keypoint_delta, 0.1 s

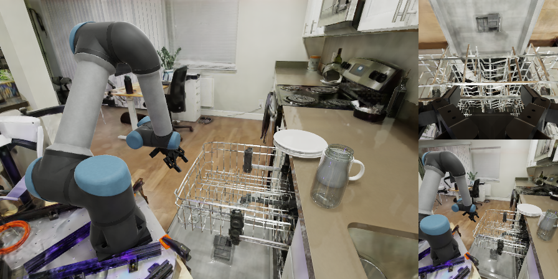R -132 577 866, 63 76 -16, 26 -1 97, 85. Camera 405, 0 44 90, 100 0 0

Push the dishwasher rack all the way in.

R497522506496501493500503501
